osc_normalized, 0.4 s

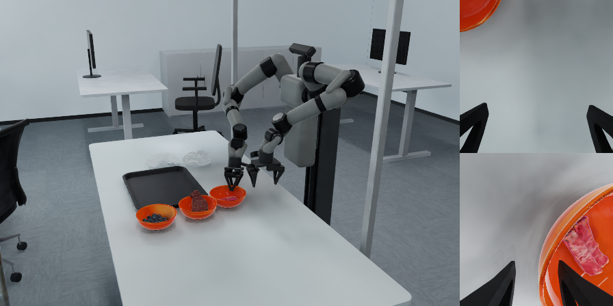R 370 118 46, 17 25 -95, 55 78 31, 38. L 309 308 140, 2 0 -100, -100 1 -2, 89. Camera 967 1695 823, -33 -88 -34, -94 35 0

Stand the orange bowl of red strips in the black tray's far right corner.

[-0.001, 0.003, -0.001, -0.002, 0.007, -0.013, 1.00, 0.000, 0.000, 0.000, 0.000, 0.000, 0.000, -0.98]
